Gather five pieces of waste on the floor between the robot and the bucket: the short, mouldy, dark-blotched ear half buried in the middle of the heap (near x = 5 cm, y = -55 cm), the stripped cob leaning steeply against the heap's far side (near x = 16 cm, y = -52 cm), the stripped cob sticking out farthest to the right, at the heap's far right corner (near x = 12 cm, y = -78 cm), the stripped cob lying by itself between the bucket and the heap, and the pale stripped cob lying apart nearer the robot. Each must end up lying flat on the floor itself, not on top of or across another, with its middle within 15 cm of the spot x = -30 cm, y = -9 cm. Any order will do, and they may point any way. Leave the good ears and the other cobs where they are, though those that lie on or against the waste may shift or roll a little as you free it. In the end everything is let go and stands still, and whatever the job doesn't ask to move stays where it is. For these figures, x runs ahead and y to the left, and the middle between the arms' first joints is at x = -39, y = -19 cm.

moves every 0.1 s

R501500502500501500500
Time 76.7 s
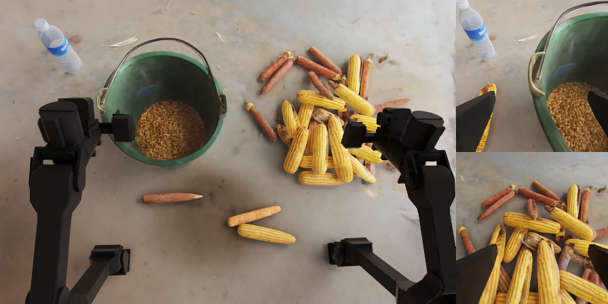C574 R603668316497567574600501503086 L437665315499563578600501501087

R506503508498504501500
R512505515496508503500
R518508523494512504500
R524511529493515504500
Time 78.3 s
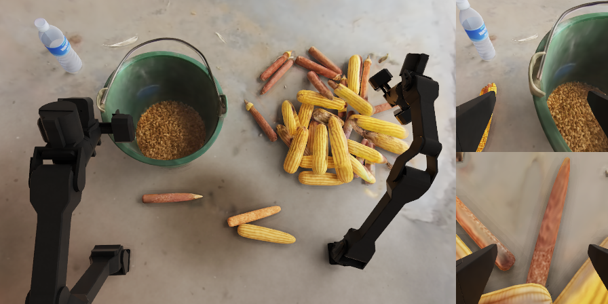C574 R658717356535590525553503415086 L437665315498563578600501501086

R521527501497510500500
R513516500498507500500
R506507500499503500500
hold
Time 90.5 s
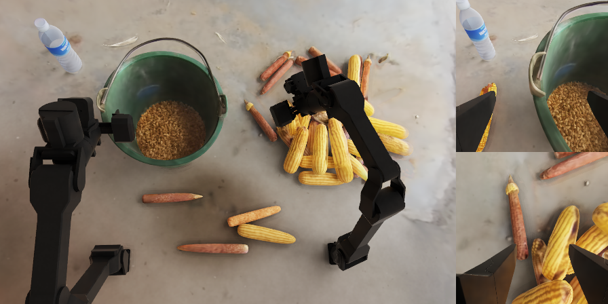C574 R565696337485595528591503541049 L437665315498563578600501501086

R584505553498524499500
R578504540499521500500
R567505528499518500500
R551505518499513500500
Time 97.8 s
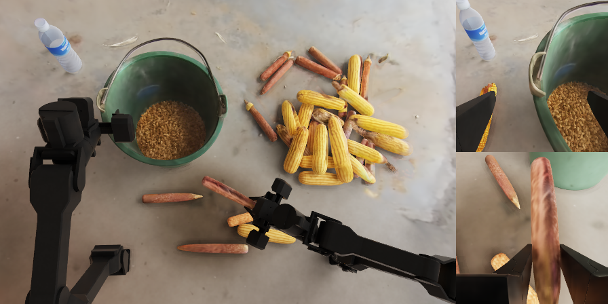C574 R528705259437569536542491590020 L437665315498563578600501501086

R470533433503477504490
R479532430502477504490
R488530430502478504490
R496526435501480504490
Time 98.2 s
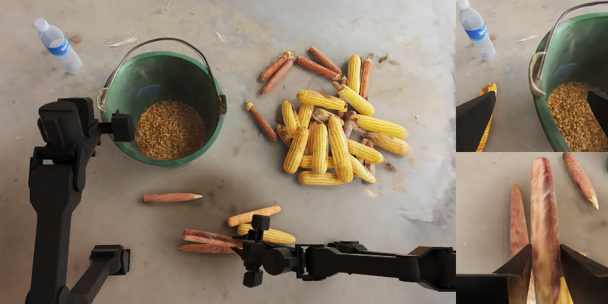C574 R522717231425564516513490599020 L437665315498563578600501501086

R502521445501483503490
R505515459500487502490
R505509475500492501490
R503504491
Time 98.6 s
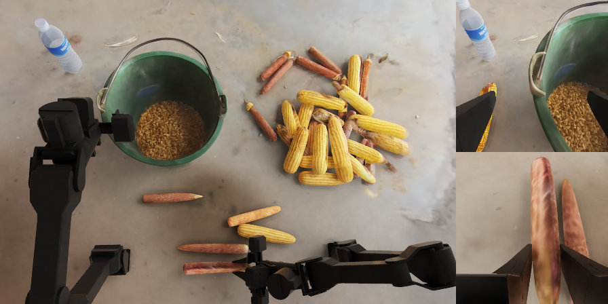C574 R523722217421562504497489599020 L437665315498563578600501501086

R500501498
hold
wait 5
R497505500
R495511500
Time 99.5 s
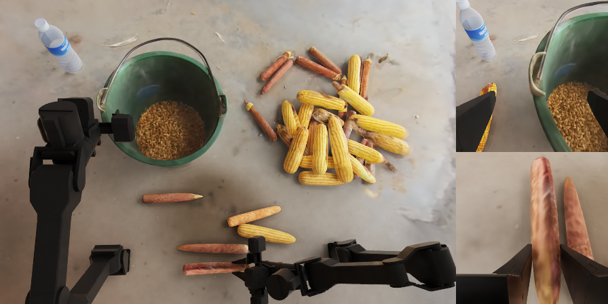C574 R523724216422562504497489599020 L437665315498563578600501501086

R494513500
R494513501
R495511501
R496508500
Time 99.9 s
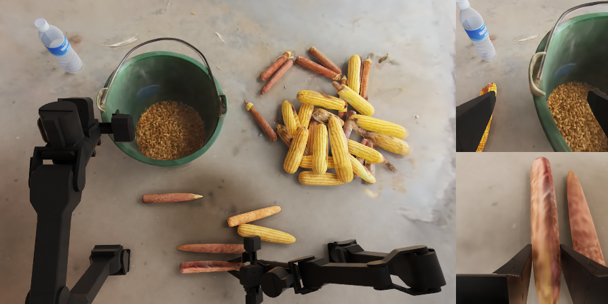C574 R520728217421562504498490599020 L437665315498563578600501501086

R498505500500500500519
R500502500500500500519
R500500500500499500517
hold
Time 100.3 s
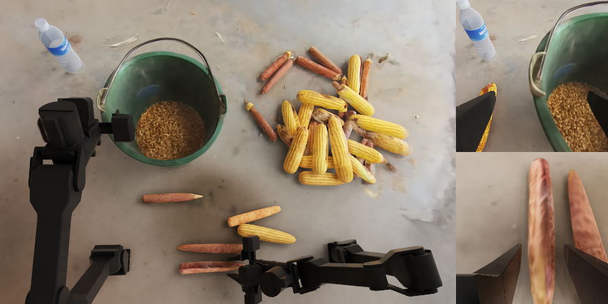C574 R520729217421562504497490599039 L437665315498563578600501501086

hold
hold
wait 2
R506490501
R512479502
